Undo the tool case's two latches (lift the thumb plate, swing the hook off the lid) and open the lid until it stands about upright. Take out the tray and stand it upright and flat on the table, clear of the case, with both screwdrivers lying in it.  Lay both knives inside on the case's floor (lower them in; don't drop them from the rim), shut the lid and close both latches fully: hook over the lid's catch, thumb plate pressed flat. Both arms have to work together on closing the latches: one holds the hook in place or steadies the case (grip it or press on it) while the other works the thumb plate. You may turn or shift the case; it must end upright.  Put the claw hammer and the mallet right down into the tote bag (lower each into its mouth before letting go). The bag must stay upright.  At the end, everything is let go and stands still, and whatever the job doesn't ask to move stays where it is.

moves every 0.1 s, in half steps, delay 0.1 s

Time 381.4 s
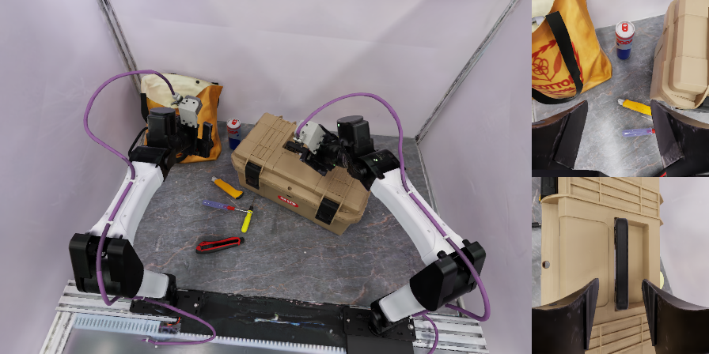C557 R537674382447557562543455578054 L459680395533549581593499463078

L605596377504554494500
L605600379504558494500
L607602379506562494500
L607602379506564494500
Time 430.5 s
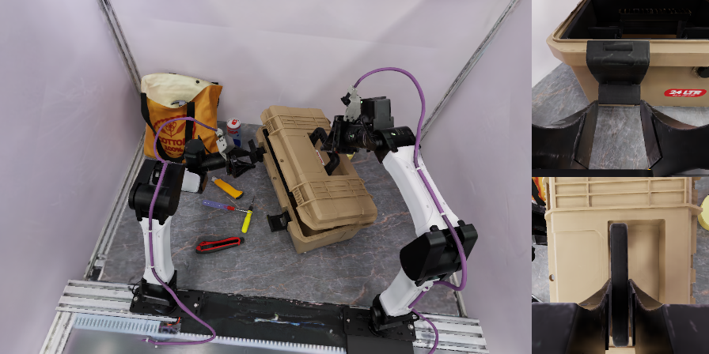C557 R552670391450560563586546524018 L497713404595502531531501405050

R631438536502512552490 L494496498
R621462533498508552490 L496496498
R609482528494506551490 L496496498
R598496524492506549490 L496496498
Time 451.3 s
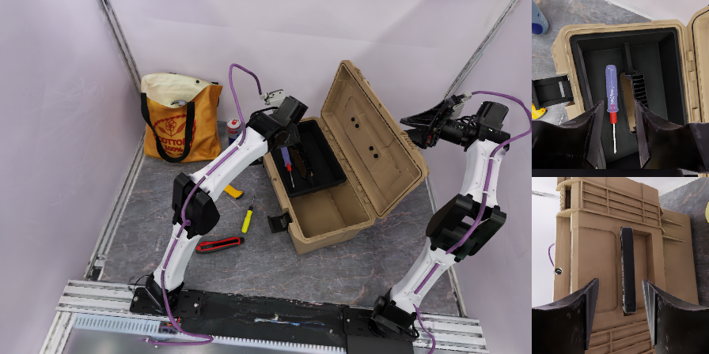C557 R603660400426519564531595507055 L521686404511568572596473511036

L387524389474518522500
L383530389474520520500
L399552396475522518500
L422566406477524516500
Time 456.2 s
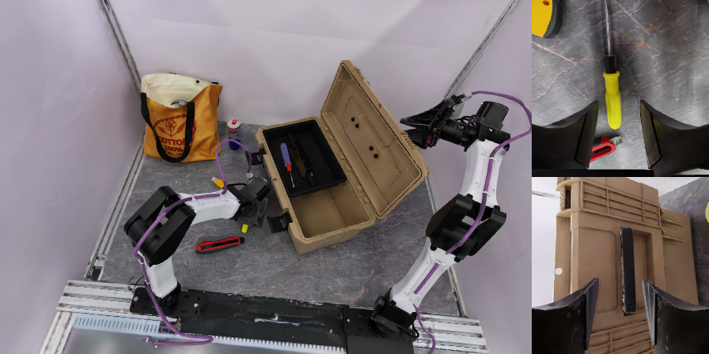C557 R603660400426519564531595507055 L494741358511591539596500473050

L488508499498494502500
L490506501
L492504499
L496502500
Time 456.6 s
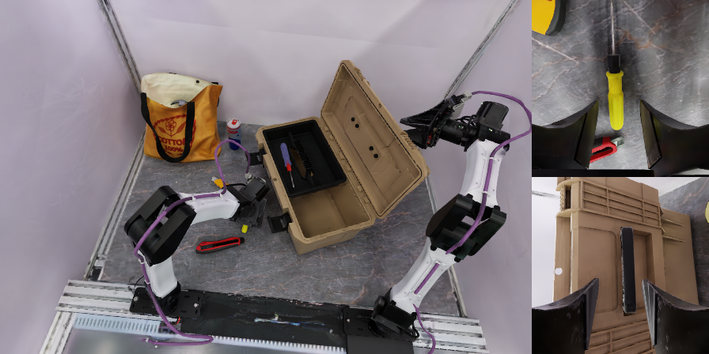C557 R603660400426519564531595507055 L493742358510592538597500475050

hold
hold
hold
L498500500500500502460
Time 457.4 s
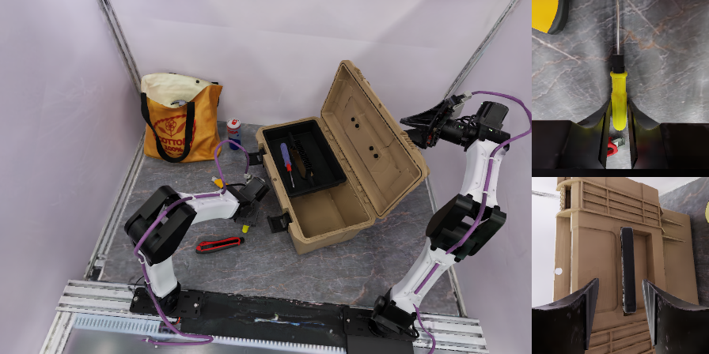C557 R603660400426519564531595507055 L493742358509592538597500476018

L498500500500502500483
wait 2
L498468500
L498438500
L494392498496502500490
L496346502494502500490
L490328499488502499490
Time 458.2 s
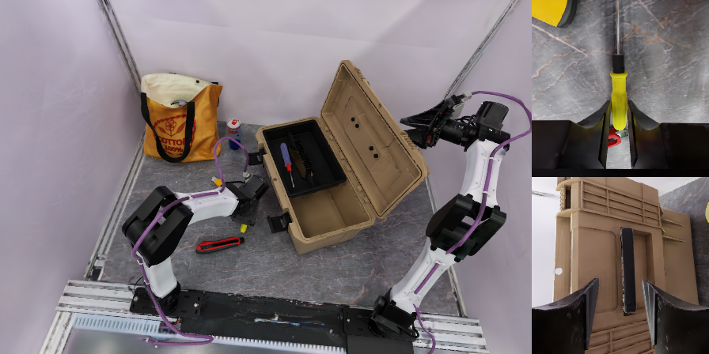C557 R603660400426519564531595507055 L492734359507593536597502477018

L474338482474502502490
L475352466489494507490
L486356455509484509490
L519364466524478496490
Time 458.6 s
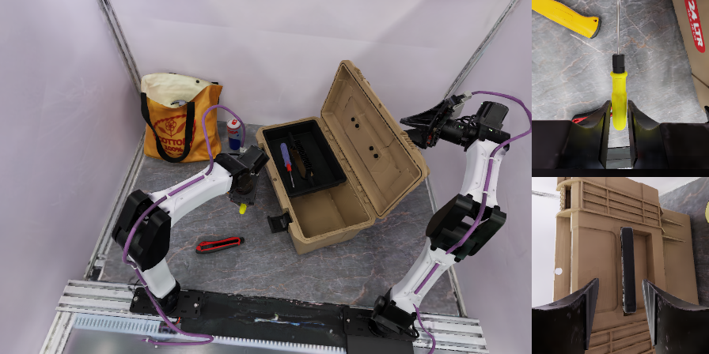C557 R603660400426519564531595507055 L491712361505594535598502481018

L547364484535472483490
L551384514528470474490
L546410528518470473490
L541432531506474473490
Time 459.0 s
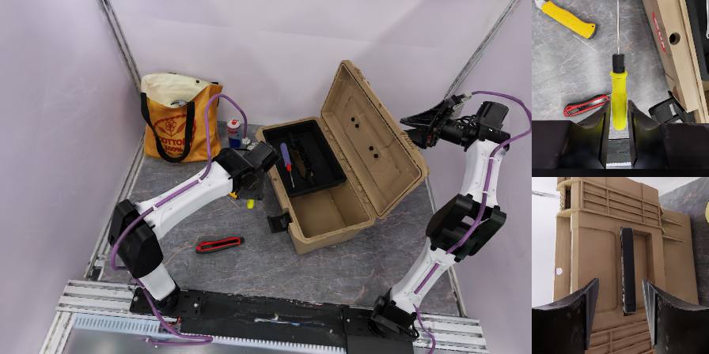C557 R603660400426519564531595507055 L499695361510587548599494490018

L543450531498480476490
L542466529492482479490
L542468527490484479490
L544468525490486481490
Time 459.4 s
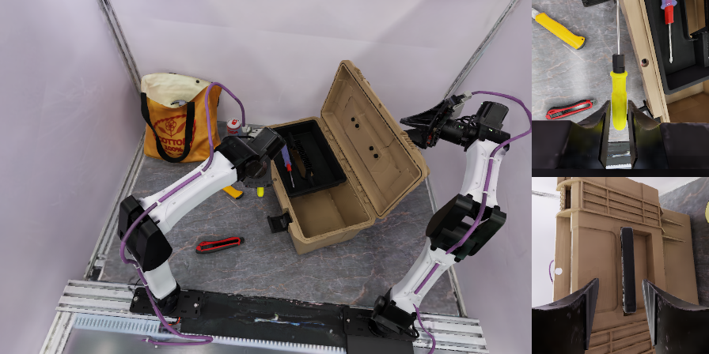C557 R603660400426519564531595507055 L505690367513586549599486500018

L546468522492486481490
L548470520495486484490
L546474518497484486490
L548476520501484488490
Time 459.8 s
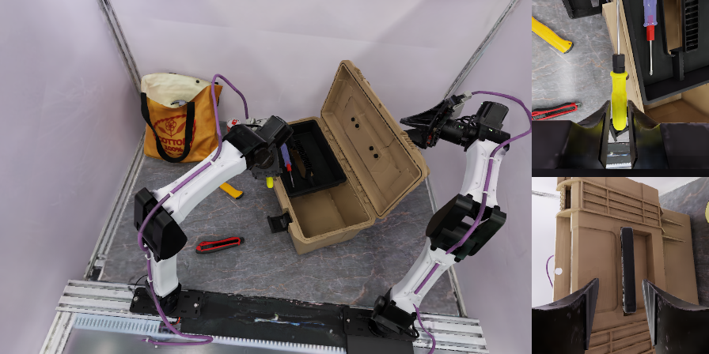C557 R603660400426519564531595507055 L512687372514586549598480507018

L548478522503482490490
L552478526507480491490
L558478527511480493490
L567484535516478495490
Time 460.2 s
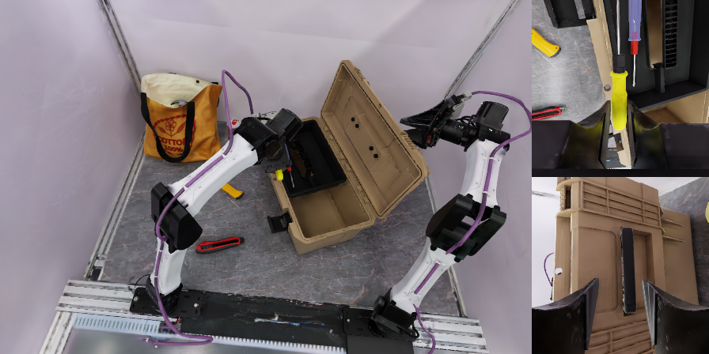C557 R603660400426519564531595507055 L519686378514585552596475515017

L572490542520476496490
L557514540518478497490
L536538529514482499490
L513546515506488502490
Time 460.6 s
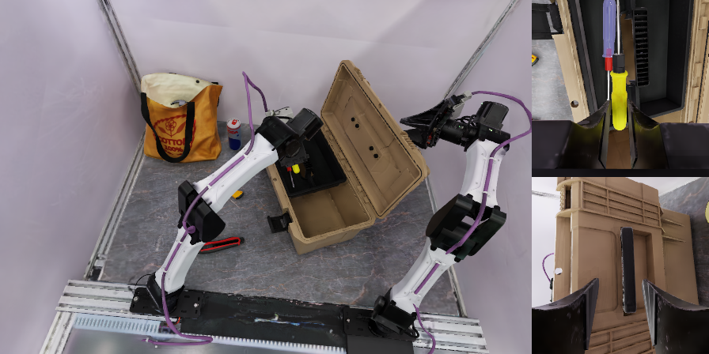C557 R603660400426519564531595507055 L528689384510581557594474521017

L509536515506492500490
L513520517508496497490
L511522515506496498490
L509526513502496500490
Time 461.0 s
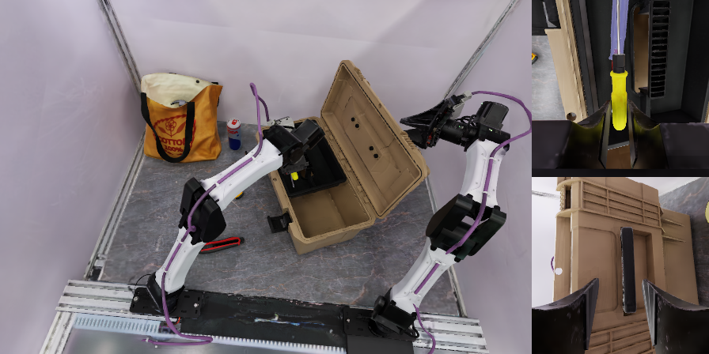C557 R603660400426519564531595507055 L528699385505583556595478524017

L509532511500498502490
L509536511498498504490
L507538509
L505524508
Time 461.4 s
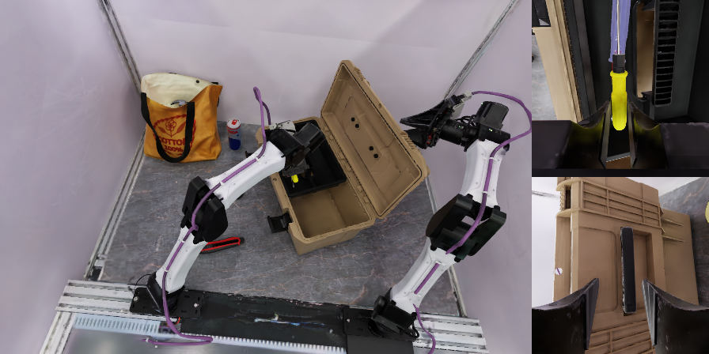C557 R603660400426519564531595507055 L529705385503584554595481524017

L503508508
L505494510
L505492508
L504494506
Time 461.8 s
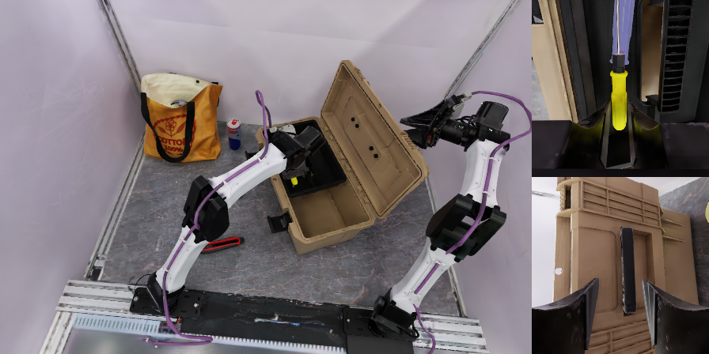C557 R603660400426519564531595507055 L529707385502584554595482524017

L504494506
L502494504
L502494504
L500496502
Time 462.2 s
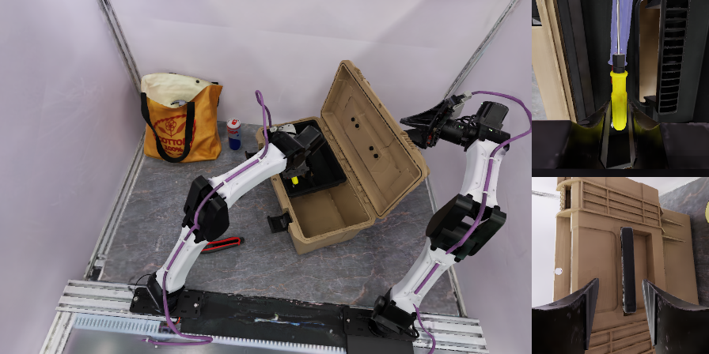C557 R603660400426519564531595507055 L529706386503584555595481524017

L500496502
hold
hold
hold
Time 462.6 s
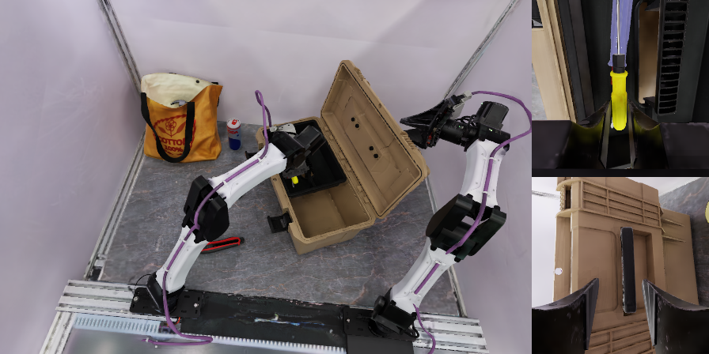C557 R603660400426519564531595507055 L529706386503583555595480525017

L502498500498500500515
L502498500498500500515
L502498500500500502514
hold
R506482500503510490500 L498494494498500502500
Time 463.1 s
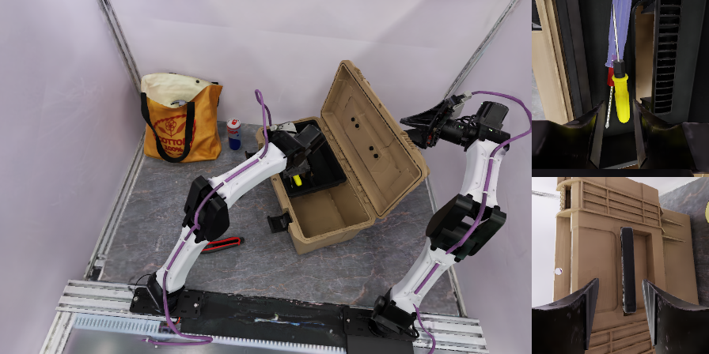C557 R603660400426519564531595507055 L530705387503583556595479525031

R510462501506520477500 L498484494500500500500
R510428499517534461500 L499456492506500494500
R508396497526544446500 L501436490509500491500
R490376497535544437500 L499408490513500487500
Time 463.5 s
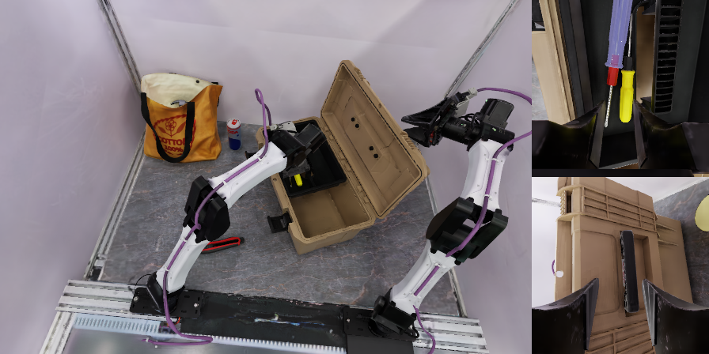C557 R604656400433525570540591506055 L529705387503583556595480525031

R476376502541542433500 L501380486519502482500
R465398509539534437500 L494386480524512494500
R465418515537528441500 L488402475527522508500
R465434517536524445500 L471422464530538530500
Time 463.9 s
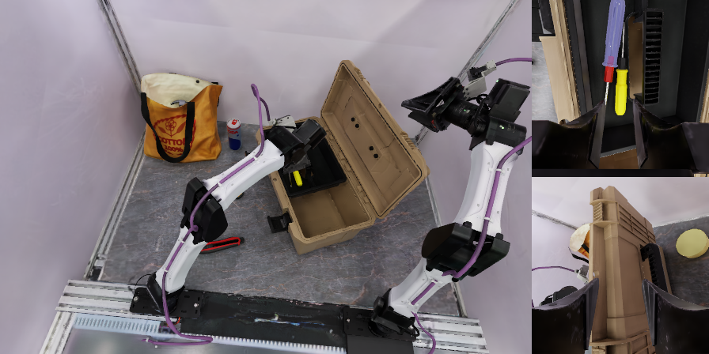C557 R595636396453528584569571515055 L529694386506578562594476522031

R463438517536520447500 L461446459532550548500
R451440512538514445500 L446456456531560560500
R442440507538512445500 L441450461529566564500
R436450503538508445500 L433448461525570562500
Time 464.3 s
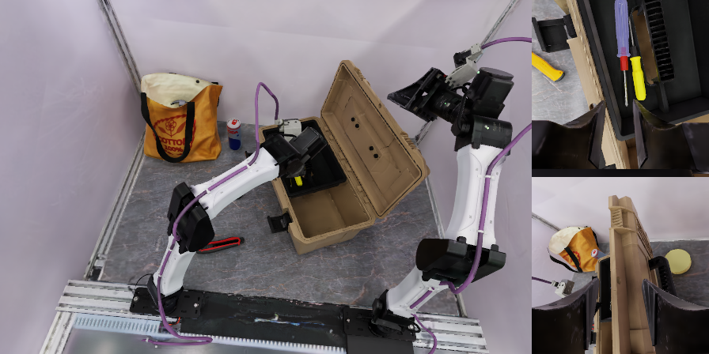C557 R584630396461526589584550522055 L521692378502574567600501496031

R432460503534508447500 L427452460519572563500
R432482505528506450500 L420466454509576561500
R433498509522506450500 L420478452503580560500
R437524511514508455500 L420500446492584555500
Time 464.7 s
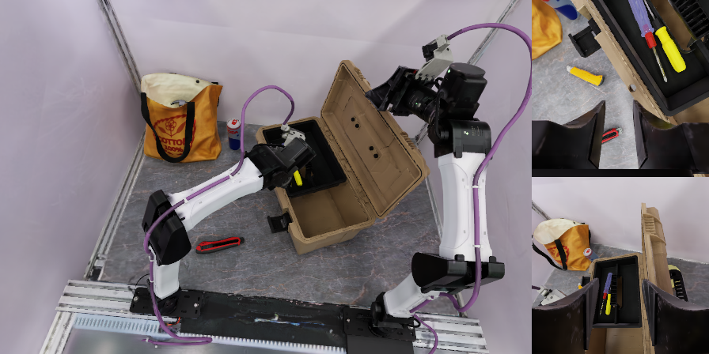C557 R567626393462523590591526532055 L508689372501572569589531466031

R441540513509508459500 L421520442482588548500
R447560512501510466500 L423552436468590533500
R451570512497510468500 L420576432458590521500
R453588514492512473500 L419596420450586500500
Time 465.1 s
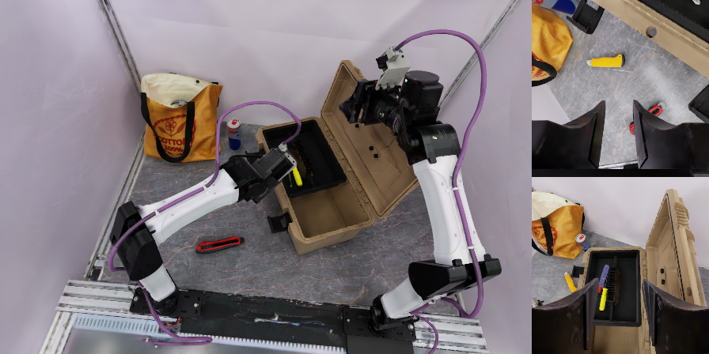C557 R554637392463532587593511535055 L491696362507583556561541432031

R455602516488512475500 L427604409446584482500
R457620519484512479500 L432600397453578464500
R460632523482512481500 L439590392460574451500
R462646527481514483500 L458576397473566444500
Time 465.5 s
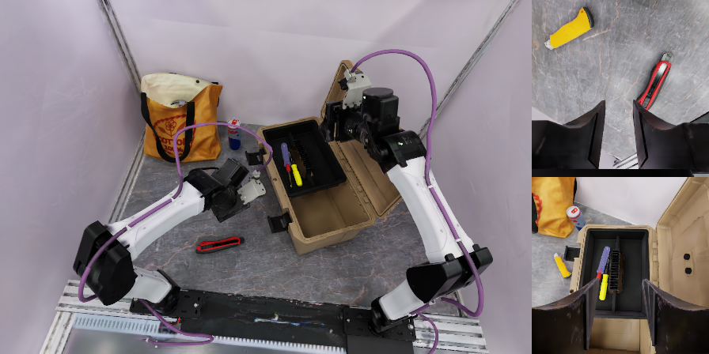C557 R545655390467546582594504535055 L471714348522594527541516410031

R462656531481514485500 L473564408483556441500
R473650534485514491500 L496548428494544446500
R483640533490514495500 L508536445498536452500
R493600533498512498500 L524514468501528464500
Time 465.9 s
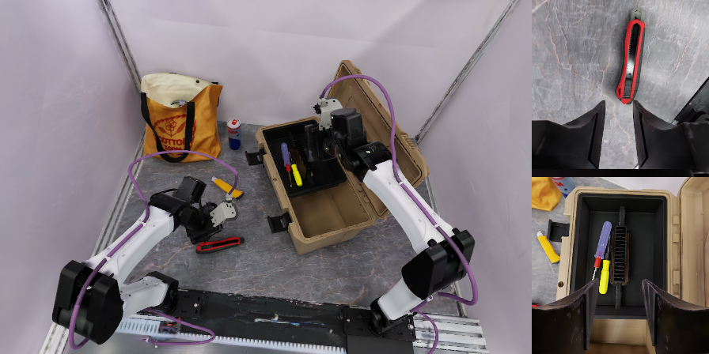C557 R540680389472560575594501534055 L462724336542589514531500405031

R495566533506512502500 L531502482502524472500
R495530533510510503500 L531494490502518478500
R494514529510508503500 L527496490503514482500
R494504525508508503500 L523498490501512484500
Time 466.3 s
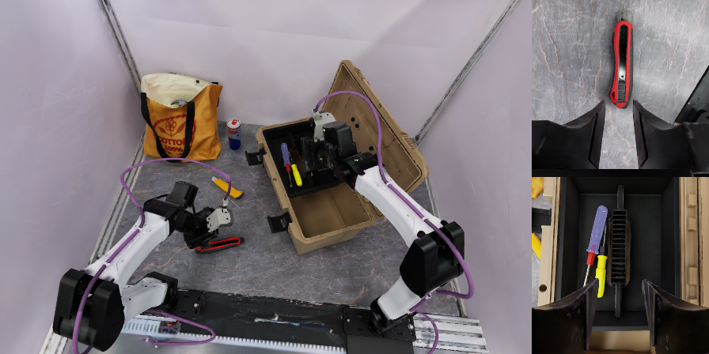C557 R540688390474560575595500532055 L463725335548587512525500403031

R496504522506508502500 L523498490501510484500
R497510518504508502500 L519498488499508486500
R499510516502508500500 L515498491499506490500
R499512514502506500500 L510496495499504492500
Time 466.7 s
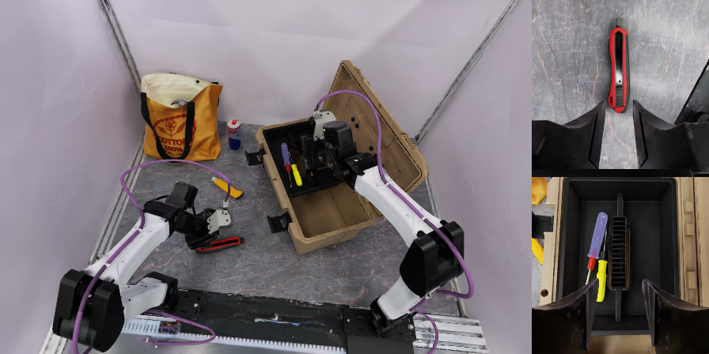C557 R540687392474557578595501531055 L465725334553584511522499402031

R499514510 L506498498
R500508506
hold
hold
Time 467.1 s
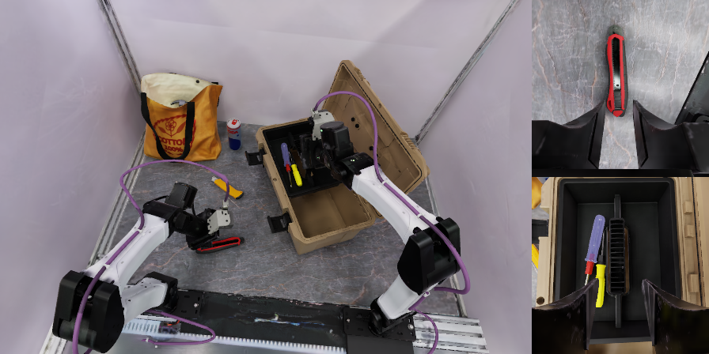C557 R540689393476557578596500529055 L466725334555583510520498402031

hold
hold
R494512506 L502514502500500502535
R491522515 L506526504500500502535
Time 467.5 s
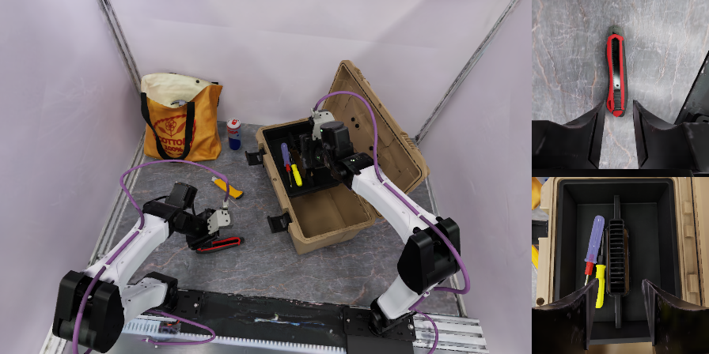C557 R540689394476557578596500529055 L466725334555583510520498402042

R482542529 L515546507500502502524
R479554536 L519556513
R480546530 L519544515
R482536527 L516536519
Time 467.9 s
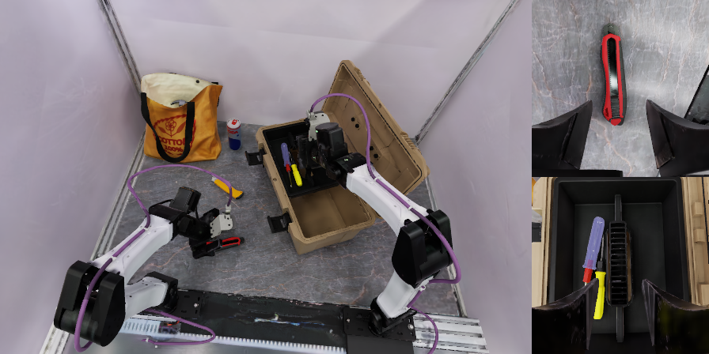C557 R538695397476558578596500529055 L468731333555583507518496402066

R484522525 L514528521506496502500
R486516527 L511530517
R486518525 L509530511
R489512519 L505522512
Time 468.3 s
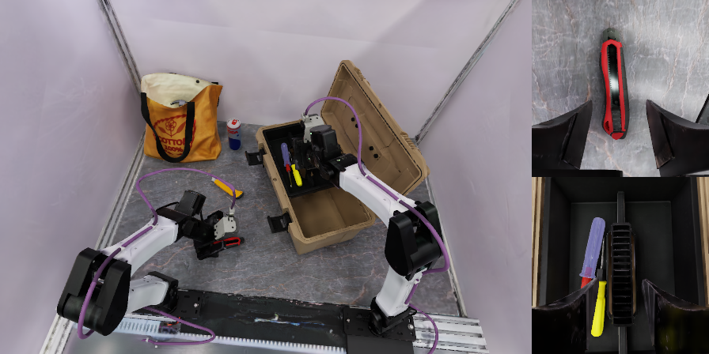C557 R536702401476559577596500529055 L470737335556582507517497402066

R489504517 L503518512502496504500
R489498517 L503518512502496504500
R489498519 L503520508500496506500
R489502519 L502520506500496506500
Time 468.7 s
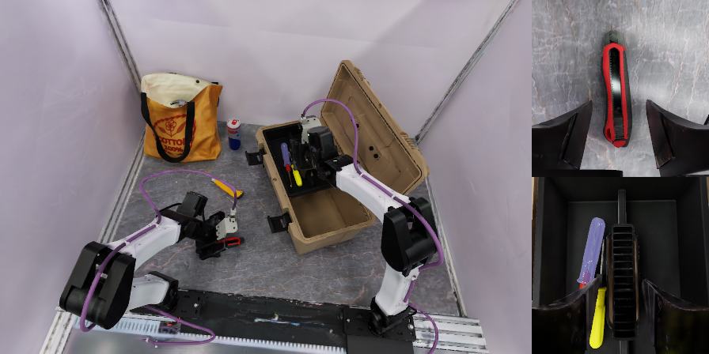C557 R535704402476559577596500529055 L471739335557582508518498402066

R489500519 L502518506500496506500
R491492517 L498514506500496506500
R493490513 L496510506500496506500
R495490508 L496508504500496506500
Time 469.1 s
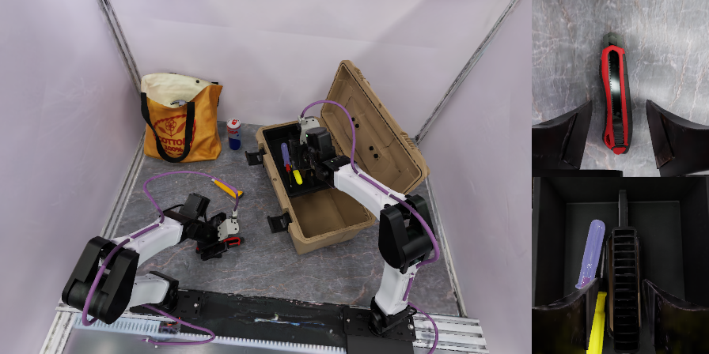C557 R534706403476558578596500529055 L472741336557582508517498402066

R495490508 L496508504500496506500
R494490506 L496508502500496506500
R496490506 L494508502498496506500
R498492502 L496506500498496504500
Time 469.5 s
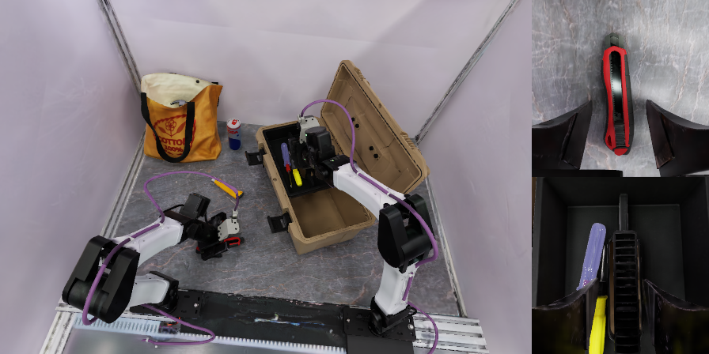C557 R533705404476558578596500529055 L472741336556582509518498402066

R500492500 L496504502
R500496500
hold
hold
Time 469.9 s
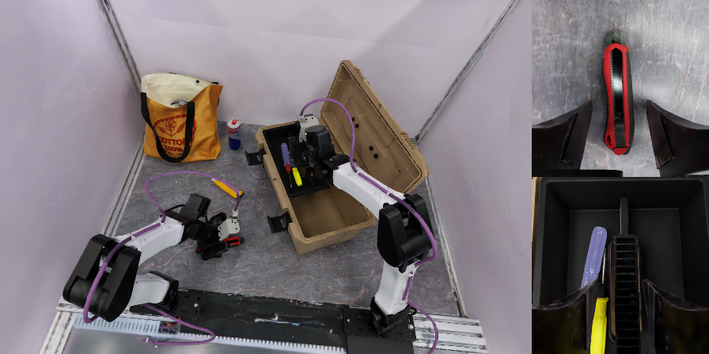C557 R533704405476557578596500529055 L471742336555583509519498402066

hold
R500500498500500500460 L500498500500500500460
R500500500500500500460 L502498500500500500460
R500500500500500500460 L502498500500500500460
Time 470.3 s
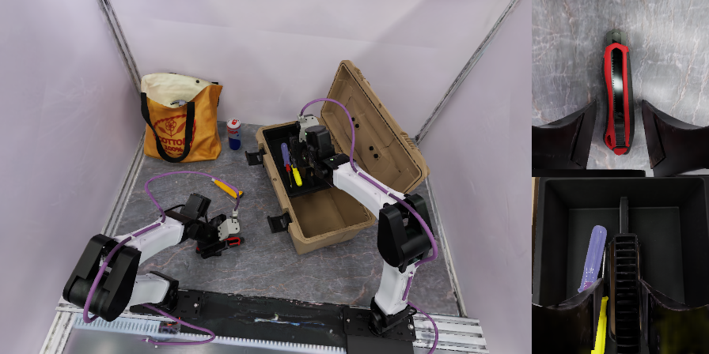C557 R535705405479558579596498527025 L471742336555583509520498402036

R488500497498496504476 L502500500500500500465
R488498497498496504475 L500500500500500500465
R490500497498496504475 L500498500500500500465
R490500497
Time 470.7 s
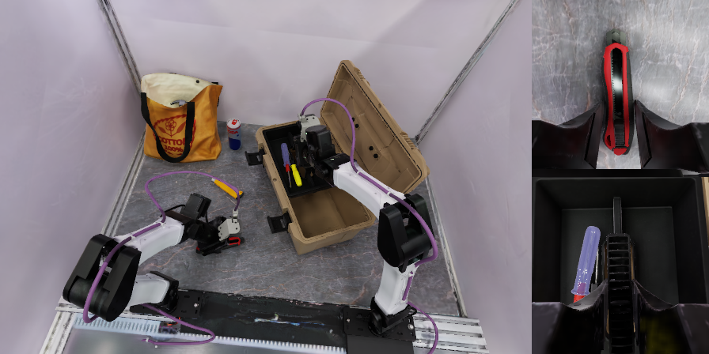C557 R535705405479558579596498527026 L471742336555583509520498402036

R490500497
R490500497
R492498499
R492500499
R492498499
R492498499
R492498499
R492498499
R492498499
R492498499
R492482497 L500474500
R492464497 L500448500
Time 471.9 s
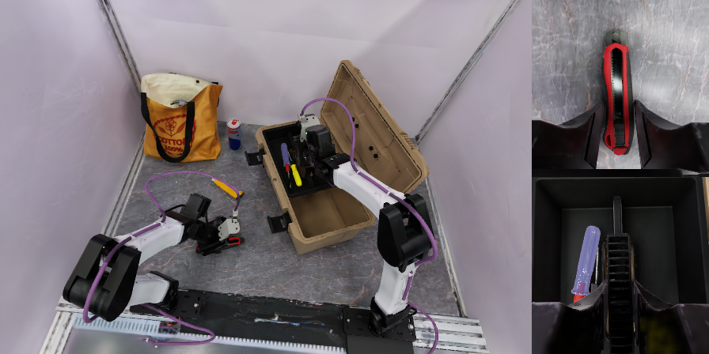C557 R535705405478558578596499527026 L471742336554583509520497402036

R492446497 L490406503500494500490
R492430499 L481374508500488500490
R496416504508500503490 L434388503488464501490
R499406510512500503490 L391416497476440504490
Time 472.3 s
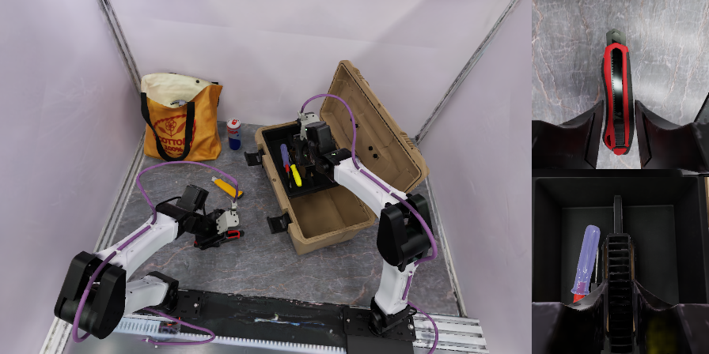C557 R534702403478563574596500529026 L470724339555582515524502403036

R495390510516500503490 L358450485468424505490
R493376513518500503490 L360458477468420503490
R465384491518504499490 L364450481478422502490
R433400465518504497490 L367442486486422503490
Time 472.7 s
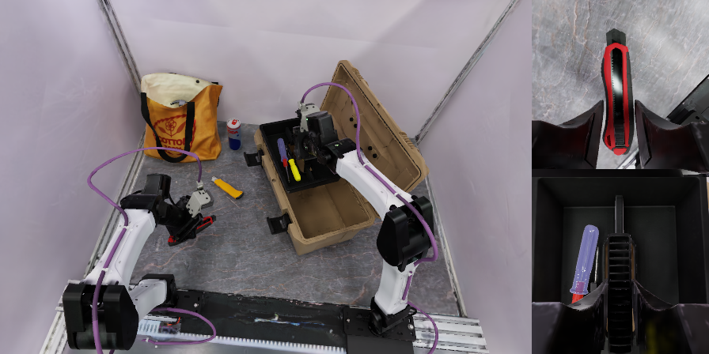C557 R530690403472562574595505532026 L447717339544586527564491423036

R407430443513500493490 L363440487494420502490
R409454435513502489490 L360440485498420504490
R425464446515502489490 L358440483502422504490
R437466461519502488490 L356438483506426506490
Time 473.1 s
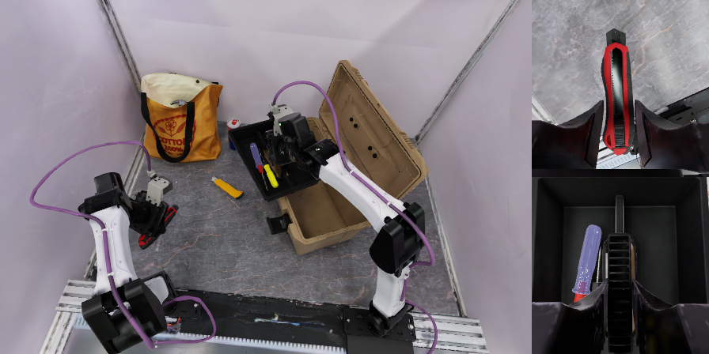C557 R505686386459562567588508547026 L424707338526587543591492460036

R438470473521500490490 L369442486510438505490
R432468475523496492490 L381450487510448505490
R424468474524492494490 L413462493510466505490
R415468469524486496490 L436468499510478505490
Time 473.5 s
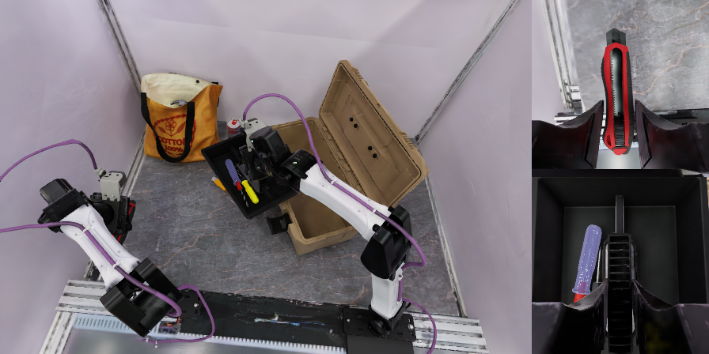C557 R488688374452564560581507558026 L405699335506585552600497493036

R411472471524482498490 L464480505510490503490
R412478473524480498490 L481486508508496501490
R412492477526478498490 L489490511508500501490
R410502477526478500490 L491490513508502501490
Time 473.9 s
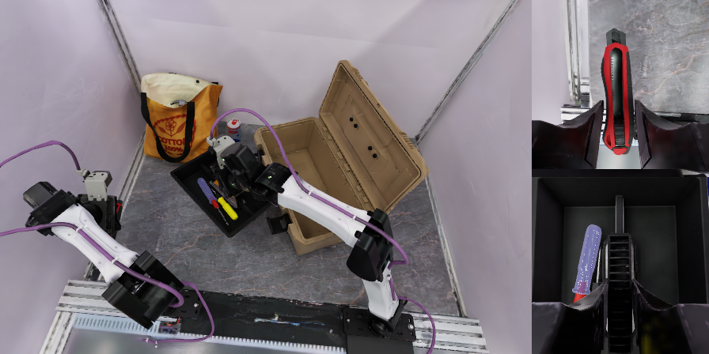C557 R470691361442564550570508571026 L401698334503585552600498498036

R412518481526478502490 L491490513508502501490
R411528489529480506490 L491490513508502501490
R424544506529486510490 L491490511508502501490
R437558519531490512490 L493492511506502502490
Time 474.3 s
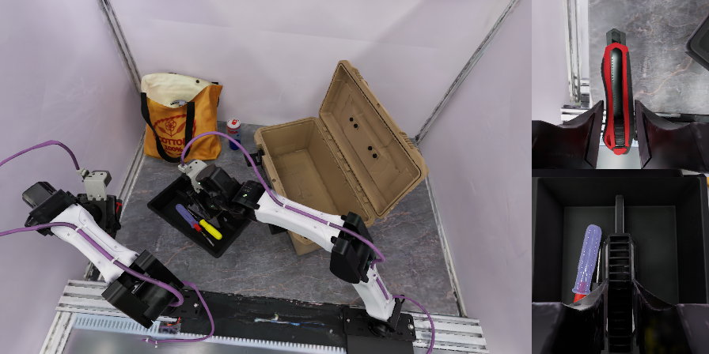C557 R455704349435566537556509583026 L401697335503584554600497498036

R467578537529500510490 L495496508
R486596549529506508490 L496498506
R499584558529510508490
R499564562529512510490
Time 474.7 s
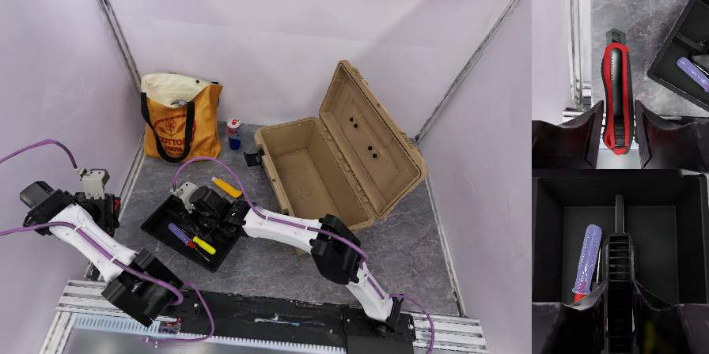C557 R451725344433567532550509586026 L400697336503583555600498498036

R497530564531514514490
R495506567531514516490
R501506562529514512490
R507514560527514508490
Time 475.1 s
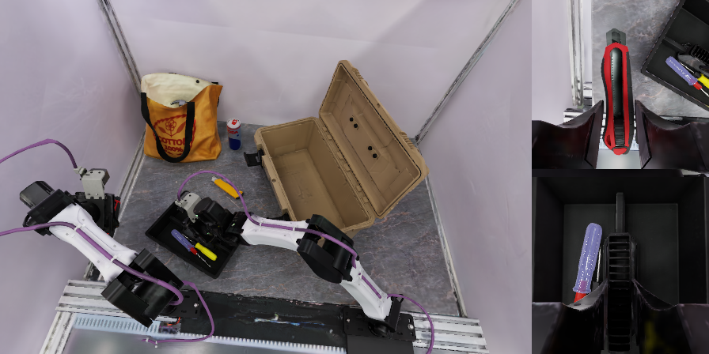C557 R449733345430563534549509587026 L400697336503583556600498497036

R513510557524514504490
R518506553522516500490
R522506550520516498490
R524506550520516496490
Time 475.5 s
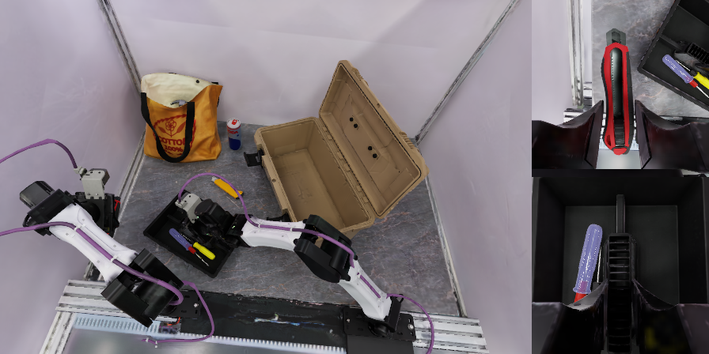C557 R447734346428560535549508587026 L400697336503583556600498497036

R526506550518516497490
R526506550518516497490
R526506548516516495490
R524504544514516495490
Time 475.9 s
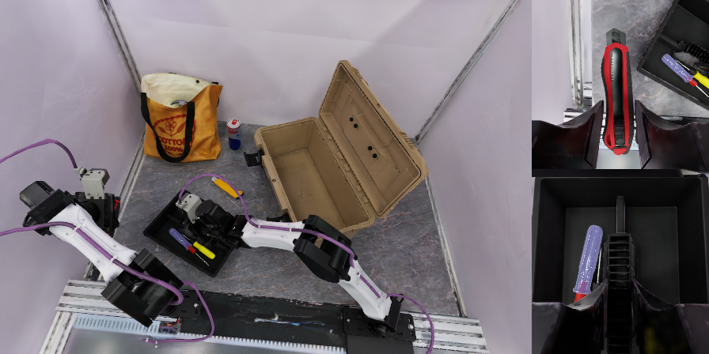C557 R447734347427558536548506587026 L400697336503583556600498497036

R523502538512516495490
R518500531508514495490
R512498519506508496490
R505496508
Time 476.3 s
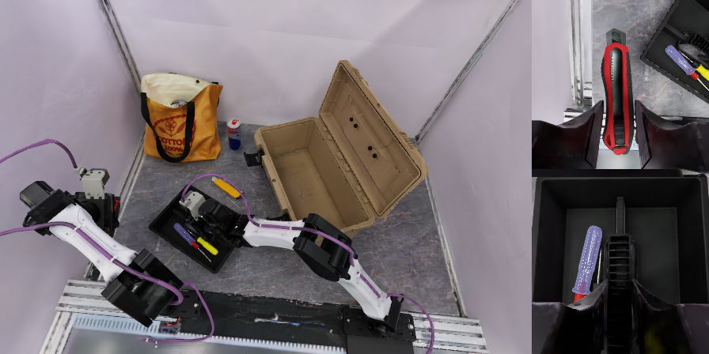C557 R450735352430558543553502585026 L400697336503583556600498497036

R502496502
R500496500
hold
hold
hold
